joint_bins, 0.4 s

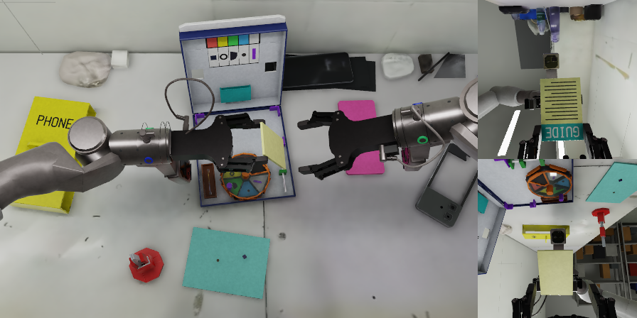R joints 91 66 -102 -98 -119 -7 -57, 399 -113 230, 1 86 -50, -100 3 3, 69. L joints -73 44 103 -87 101 27 41, 407 -36 230, 4 -100 2, 100 4 -1, 55. Camera 149 -1 863, 34 -1 -94, 0 -100 1

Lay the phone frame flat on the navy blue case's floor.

132 159 123 108 136 84 148 105 121 146 135 89 131 101 56 52
